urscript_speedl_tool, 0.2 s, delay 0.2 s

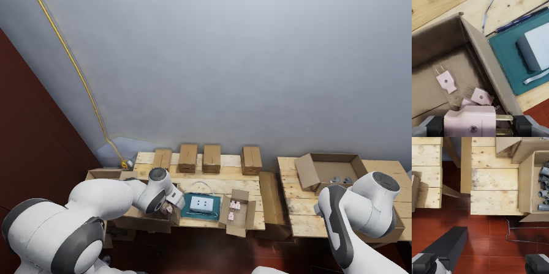R 500 809 274, -2 100 0, 100 2 -3, 78. L -193 1009 417, -1 100 3, 86 2 -52, 58. Camera 1140, 0 77 64, 100 0 0

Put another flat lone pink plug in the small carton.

speedl(in_tool([0.000, 0.000, 0.000, 0.00, 0.00, 0.00]), a=5) # right
rq_move(0) # right
speedl(in_tool([0.088, 0.120, -0.001, -0.02, -0.02, 0.48]), a=5) # left
rq_move(83) # left
